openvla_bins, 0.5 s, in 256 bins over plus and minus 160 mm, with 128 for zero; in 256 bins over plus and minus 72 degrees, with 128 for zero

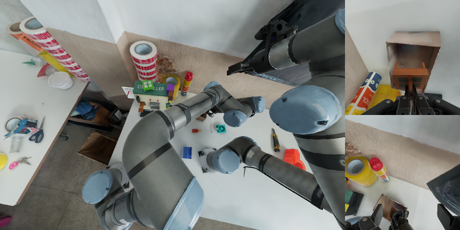R 292 -195 469, -14 -12 98, 98 -13 12, 87. L 220 -49 716, -51 -1 86, -30 94 -17, 7. Camera 762, 7 -38 -92

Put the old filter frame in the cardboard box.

128 128 128 128 128 128 253 127 137 150 128 128 128 0
